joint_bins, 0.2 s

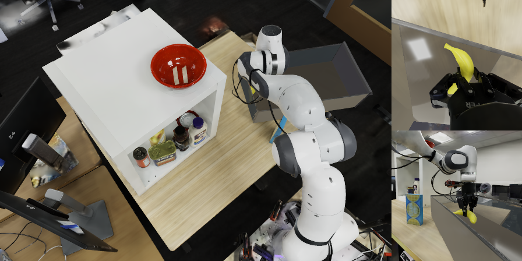R joints -15 29 -19 -87 6 117 72, 594 -367 21, -2 -7 -100, 97 -26 0, 43. Camera 189 366 1078, 34 -30 -89, -64 -76 1

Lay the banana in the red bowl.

127 128 129 128 130 129 127 9
